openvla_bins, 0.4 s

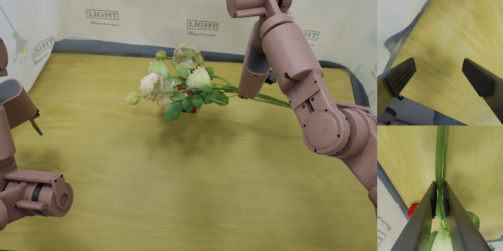R 144 -86 926, -6 45 89, -23 86 -46, 9. L -420 34 906, -1 46 89, 81 -52 27, 82. Camera 903, 0 -47 -88

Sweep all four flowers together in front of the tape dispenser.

77 143 123 131 115 127 0 128 128 128 128 128 128 252
